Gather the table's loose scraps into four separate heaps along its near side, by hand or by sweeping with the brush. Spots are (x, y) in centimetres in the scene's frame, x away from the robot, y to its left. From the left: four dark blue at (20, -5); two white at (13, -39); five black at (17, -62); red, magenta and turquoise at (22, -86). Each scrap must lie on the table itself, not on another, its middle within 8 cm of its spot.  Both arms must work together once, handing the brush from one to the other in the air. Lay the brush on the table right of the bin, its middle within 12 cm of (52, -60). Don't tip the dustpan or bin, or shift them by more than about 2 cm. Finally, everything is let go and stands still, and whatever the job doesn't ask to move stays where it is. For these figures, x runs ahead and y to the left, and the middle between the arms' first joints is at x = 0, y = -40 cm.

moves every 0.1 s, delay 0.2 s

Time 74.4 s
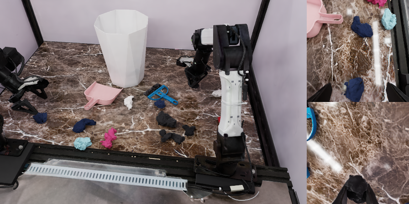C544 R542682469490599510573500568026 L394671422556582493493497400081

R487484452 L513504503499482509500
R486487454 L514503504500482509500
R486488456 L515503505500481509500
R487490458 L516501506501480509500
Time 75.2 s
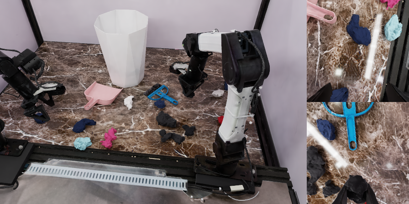C544 R533674441490599508572502569026 L404674415540591496513490401081

R488512470504503501500 L529493513505476508500
R490520481504503501500 L530493511505476508500
R492523490505503502500 L529493511505477507500
R494521499505503502500 L525493510505478505500
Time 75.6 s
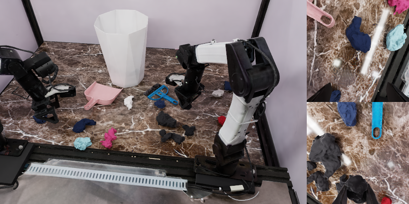C544 R529678427491599506572502570026 L411674413529596499527491404081

R495512505506502502500 L516494511505483503500
R495509509506501502500 L513494510505485503500
R495509510505501502500 L511495509505487503500
R497512507504501501500 L513495507504489503500
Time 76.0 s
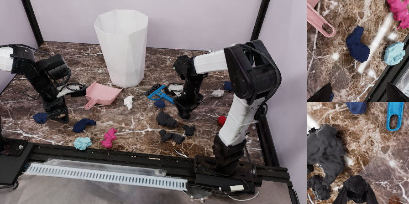C544 R528685423491599507573502568026 L418673412522597503541494409081

R498513505 L512495507504490503500
R498512504 L511495507504491502500
R498511505 L510495507505492502500
R497511505 L510495506505492502500
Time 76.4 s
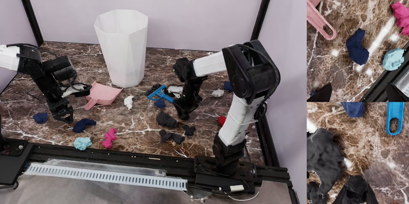C544 R528688424490599509574501568026 L421673412518598504548495412081

R498511504 L510495507504492502500
R498508504 L508495508504494501500
R498505504 L505495509505495501500
R498502504 L503496508505497500500
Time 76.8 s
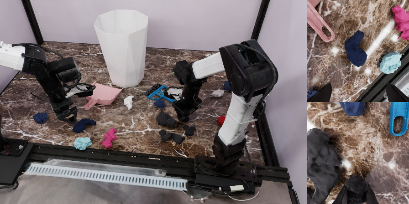C544 R528691425490599510574501568026 L423673411515599505552497415081

R499502503 L503495509505497500500
R499502502 L504496509505498499500
R499502502 L504496509505498499500
R499502502 L504496508504498499500
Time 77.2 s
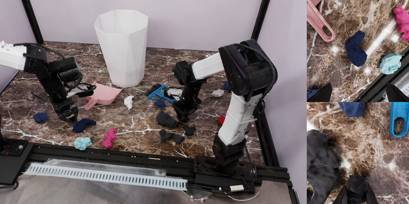C544 R528691425490599511574500568026 L423673411513599505553497415081

L504497506503498499500
L503498504
L502500502
hold
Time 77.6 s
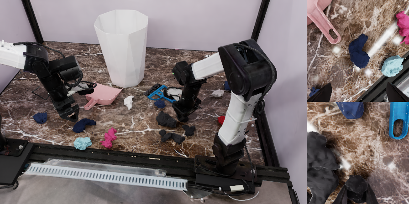C544 R527692426490599511574500568026 L424672413513599509555500416081

hold
hold
hold
R500500499500500500514 L509512502
R500499499500500500514 L517525504499501501500
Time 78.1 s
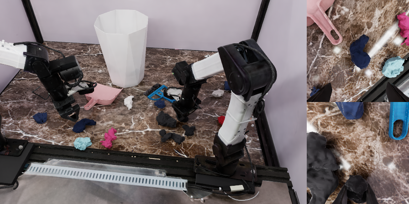C544 R527692426490599511574500568026 L424672413513599510555501417081

R500499499500500500512 L517525504
R500485500 L512529502
R500474500 L507524501
R500465501 L504524500
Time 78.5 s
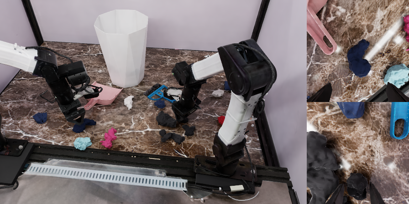C544 R527692425490599511574500568039 L427678415511599509555501417081

R498460504 L499527498
R499468504 L498520498
R500474500 L498516498
R501478498 L498514498
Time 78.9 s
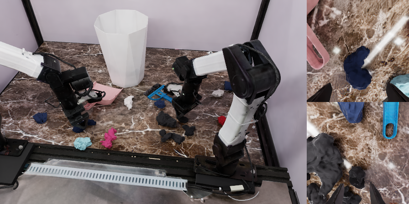C544 R527685426490599512574500568039 L429685415512599509555501417081

R500476500 L496515497
R499475503 L494516497
R499476503 L494514497
R499478502 L494513497
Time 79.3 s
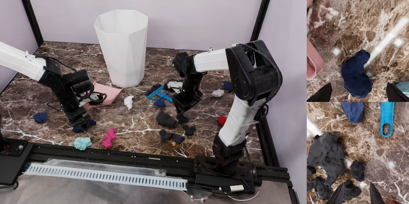C544 R527682425491599510574500568039 L430688415514599510555500417081

R499478502 L494513497
R499478502 L493513497
R499481503 L493511497
R499484503 L493509497
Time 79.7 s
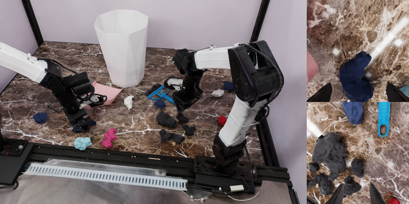C544 R527678425491599510574500568039 L430690415514599510555500417081

R499486503 L493507497
R499487503 L493506497
R498487504 L492506496498501503500
R498488504 L492507496498501503500
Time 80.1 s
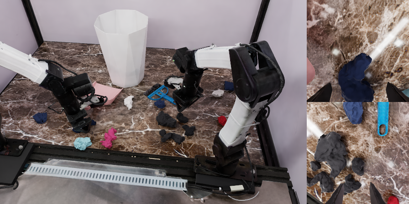C544 R528677425491599509574500568039 L431691416515598510555500417081

R499492502 L493506496499501503500
R500497500 L494504497
L497501498
hold
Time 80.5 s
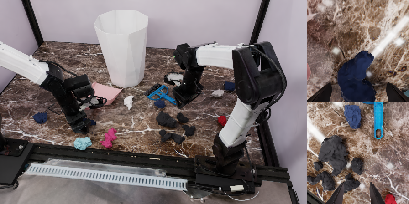C544 R527674426490599512574499568039 L429692415513599509555501417081

hold
hold
L499500499499500500460
L499500499499500500460
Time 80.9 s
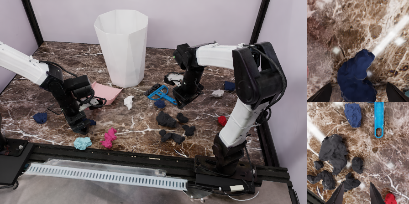C544 R527674426490599512574500568039 L429692415512599509555501417081

L499499499499500500460
L499499500500500500460
L499499500500500500460
L499499500500500500460
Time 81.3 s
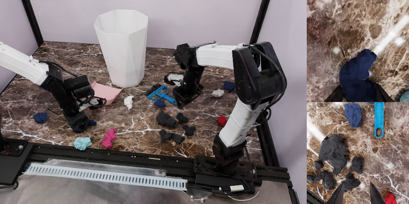C544 R527674426490599512574500568039 L429692415512599509555501417045

R490501495499504500528 L499484500500499500504
R480502491499508500528 L499469500
R473502488500511500518 L499457501500498500500
R471502487500515501500 L496448504501496498500
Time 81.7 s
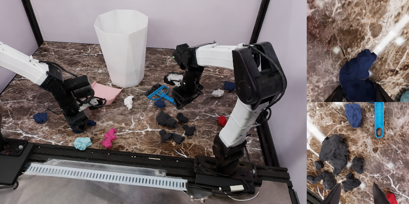C544 R526674425490599512574500567057 L428692415511599509555501417045

R471503489500518500500 L489447506501494497500
R472503491500519500500 L480453506500493499500
R471503492500520500500 L470463508500492500500
R471503492501521500500 L463471512500491500500
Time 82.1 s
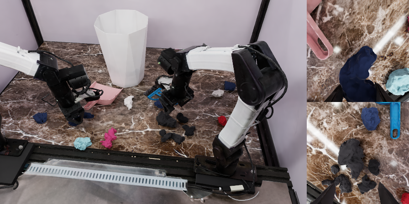C544 R516674419491599512579500561067 L426680414512599509556501417045

R471503492501521500500 L460477512500491499500
R470504491501521500500 L455485511500492500500
R469504491501521500500 L452493509499494501500
R470504490501521500500 L454497508499495501500
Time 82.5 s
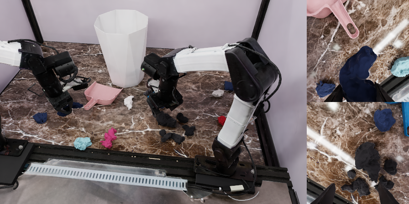C544 R506674415493599513587500549067 L416671418512599511563501422045

R469504489501522499500 L455499509499496500500
R469504489501522499500 L456499509500497500500
R471504489501522498500 L458500508500497499500
R472505488501522498500 L457501508499497500500
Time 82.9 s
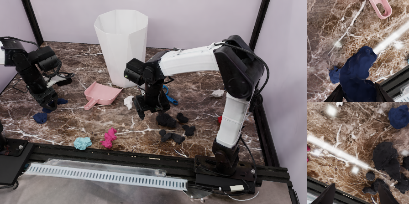C544 R495674411494599515594501535067 L402670421510599511569501428045

R473505487501522497500 L458502508499498499500
R474505487501521497500 L459502508499498499500
R474506487501521497500 L459505507499499499500
R475506487501522497500 L460508506500500499500
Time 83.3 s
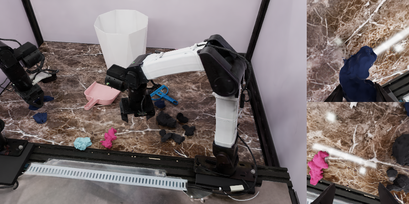C544 R483674406495599516598502519067 L387670425509599512575501434045

R476506488501521496500 L462510506500501499500
R475506487501521496500 L467517506500501499500
R477506487501521496500 L472522508501502498500
R480506488501520495500 L477525510502502498500
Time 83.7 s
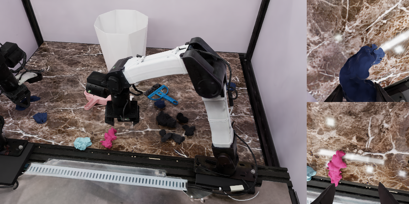C544 R471675401497599517600503502067 L373673427508599511580500440045

R491506492500515495500 L486518512503503497500
R495507494501513495500 L495517513504503497500
R498507496501512494500 L501516513505503497500
R495506496501511495500 L503519511505502498500
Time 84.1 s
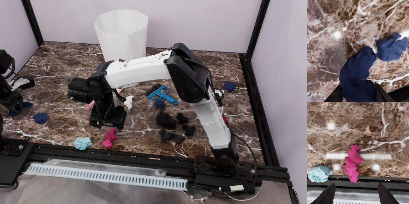C544 R461675397499599517599503487067 L365681426507599508581499441045

R495507495501509495500 L502517510504500498500
R500507496501507494500 L502513512505499498500
R502507497501506494500 L501510512504499498500
R502506499501505495500 L501509511504499498500
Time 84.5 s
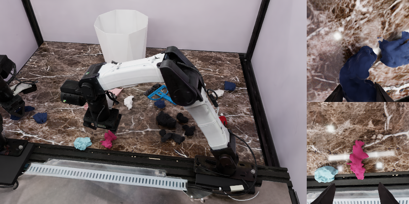C544 R457675395500599516597503478067 L365686426508599508579499439045

R503507499501505495500 L501509510504499498500
R502507499501505495500 L501509509503499498500
R502507499501504495500 L501508508503499498500
R504507499501503494500 L501505508503499498500
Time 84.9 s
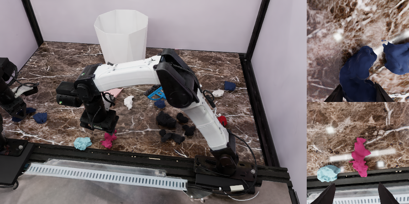C544 R455675394501599516596503473067 L365690427508599509579499439045

R507508500501502494500 L501502508503499498500
R508507501501501494500 L501500508503499498500
R509507502501500495500 L501500508503499498500
R508507502501500495500 L501500507502499498500
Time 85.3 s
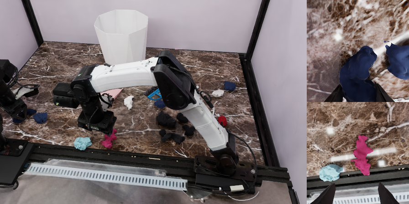C544 R454675393502599516596503471067 L365691427508599510579499439045

R508507502501500495500 L501500506502499498500
R508507502501500495500 L501500505
R506506502501500496500 L502499504
R504503501 L501499502
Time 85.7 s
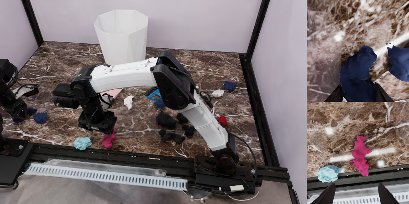C544 R455676393504599516596501471067 L365691428509599511580499440045

R502501501
hold
hold
hold
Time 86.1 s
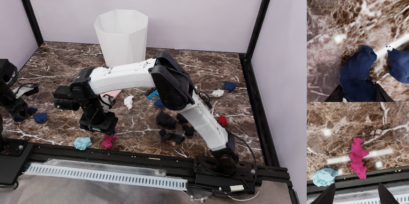C544 R456677393507598517596499471067 L365691429510599512580499440045

R503511507 L500500500500500500516
R505521515499500501500 L500499500500500500516
R505529516 L500486500500499500513
R501528515 L500474500
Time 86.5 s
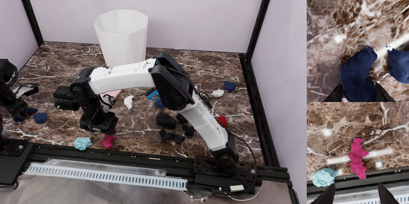C544 R456678393507598517596498471067 L365691429510599512580499440053

R495522514499500505500 L500466501
R493520510499499505500 L500464501
R493515507499499504500 L500476496
R494514505498499503500 L500482492497500500500
